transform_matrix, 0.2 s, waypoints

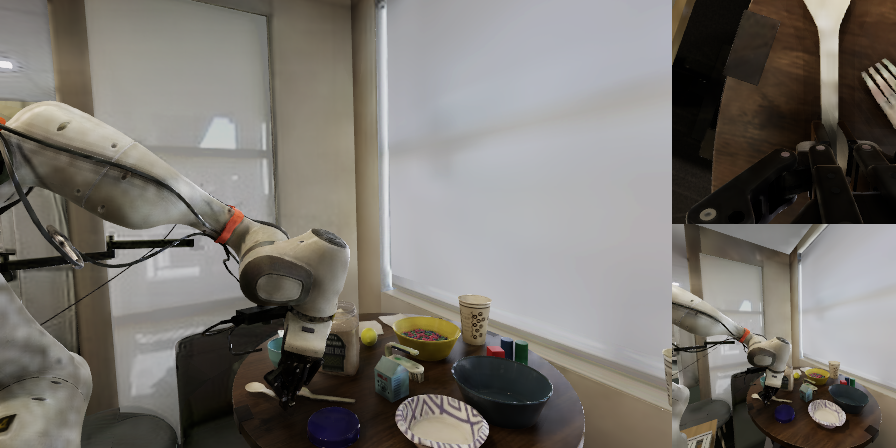R 359 50 27, -15 29 -94, 93 36 -4, 11. Camera 171 -555 413, 45 89 -7, 89 -45 -2
matrix: -0.332 0.931 -0.151 0.359 0.885 0.362 0.293 0.050 0.327 -0.036 -0.944 0.027; gripper: 0.011

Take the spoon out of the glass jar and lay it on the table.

matrix: -0.332 0.935 -0.122 0.358 0.877 0.354 0.324 0.053 0.346 0.000 -0.938 0.017; gripper: 0.000
